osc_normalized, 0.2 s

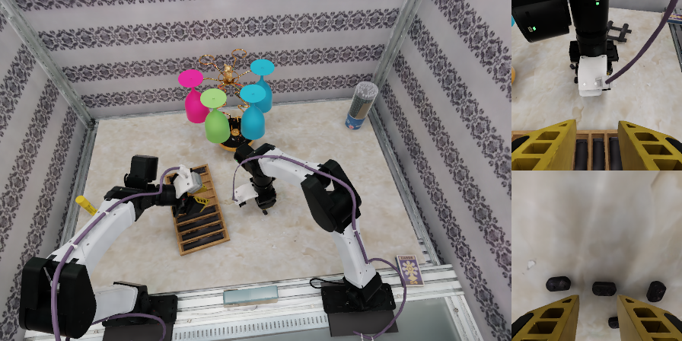R 321 -58 23, -2 -3 -100, 95 31 -3, 30. L 269 115 174, 21 -83 -51, -97 -25 1, 33. Camera -127 -14 933, 53 -2 -85, -5 -100 0

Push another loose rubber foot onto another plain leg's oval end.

[-0.002, 0.002, -0.002, -0.007, 0.005, -0.002, 0.35, 0.000, 0.000, 0.000, 0.000, 0.000, 0.000, 0.26]
